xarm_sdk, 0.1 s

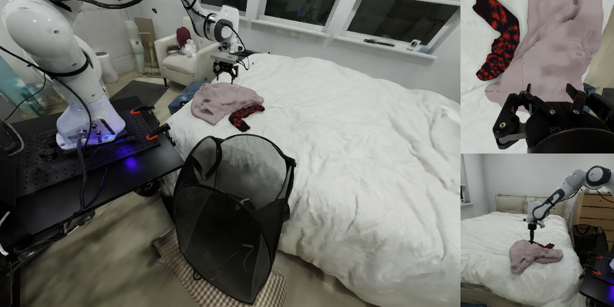R 662 68 201, 0 1 -100, -57 82 1, 87. Camera 46 -698 637, 47 48 -74, 78 -62 9
arm.set_servo_cartesian([661.9, 68.5, 201.0, 179.4, 0.2, -145.1])
arm.set_gripper_position(848)

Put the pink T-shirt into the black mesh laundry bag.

arm.set_servo_cartesian([656.7, 64.8, 168.8, 179.7, 0.1, -145.1])
